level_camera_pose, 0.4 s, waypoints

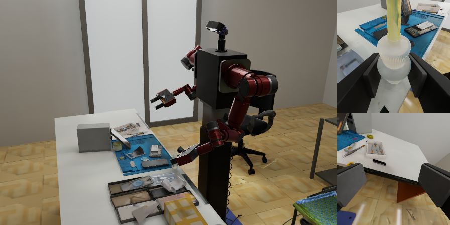R -104 741 2206, -86 39 -33, -45 -27 85, 78. L 34 799 1463, -73 54 42, 50 0 87, 33. Camera 862, 0 34 94, 100 0 0
R474685801414539467455473585078 L509700616427554542550500587033

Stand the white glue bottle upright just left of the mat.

L509704616427554542550500587000
